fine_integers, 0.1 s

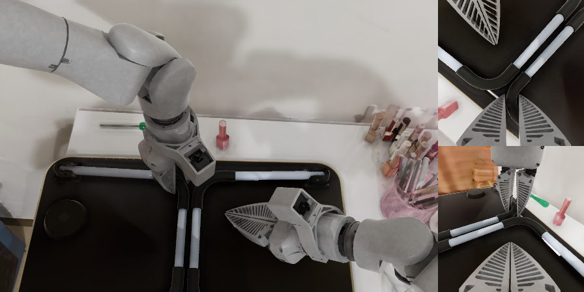R 374 21 25, 35 72 -61, 90 -44 0, 0. L 438 131 26, 0 1 -100, -69 72 1, 23. Camera 38 26 856, 50 3 -86, 6 -100 0
37444,2102,2537,-20815,-13079,-10346,0,43779,13054,2622,11670,-29153,-97,2278

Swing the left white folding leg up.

37348,2006,2266,-20880,-13060,-10254,0,43766,13061,3470,11720,-29274,-162,1720
